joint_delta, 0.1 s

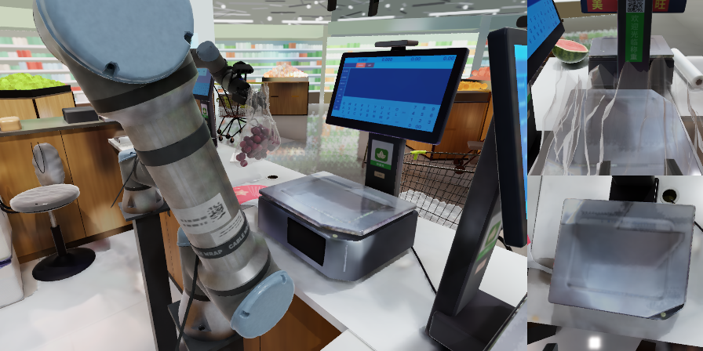R joints -86 -70 -66 -119 103 -4, 305 -379 610, 23 25 -94, 19 -96 -20, 87. L joints -66 -78 -107 -130 29 138, 405 108 380, 4 -94 -34, -100 -4 2, 36. Camera -193 -830 522, 51 79 -35, 84 -55 -1

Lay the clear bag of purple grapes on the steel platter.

R500500500500500500499 L464501499540481461499
